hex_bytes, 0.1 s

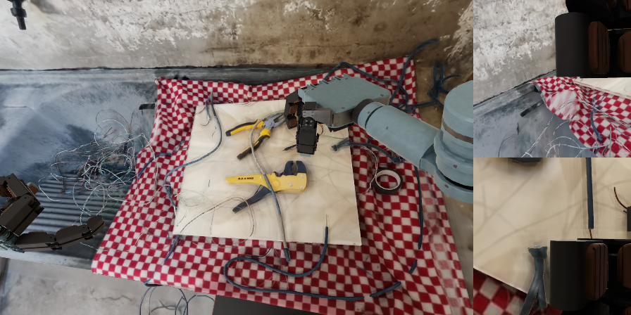R 67 465 250, -14 90 -42, -3 -43 -90, 72, tips -76 -64 116, -94 -152 119, -65 -153 116, -14 -82 62, 5 -92 53. L -421 399 138, 12 35 93, 99 2 -14, 147, tips -81 47 121, -118 210 87, -92 222 82, -12 82 61, 8 92 53. Camera 604, -14 90 42, 99 16 0

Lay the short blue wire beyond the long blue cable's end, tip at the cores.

7FE7F67FD80080080072C800800800800800800800800800800800800800800800800800800800800800008800800800800800800800800800800800800800800800
